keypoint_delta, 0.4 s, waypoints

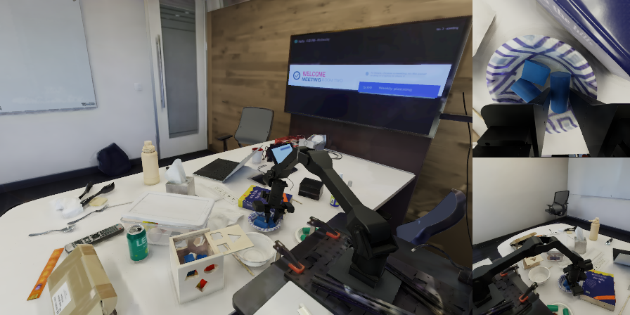R 181 634 887, -13 99 -7, 97 14 22, 25. Camera 659, 1 35 94, 100 -4 0

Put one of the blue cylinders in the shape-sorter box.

R502481501504501500494500498
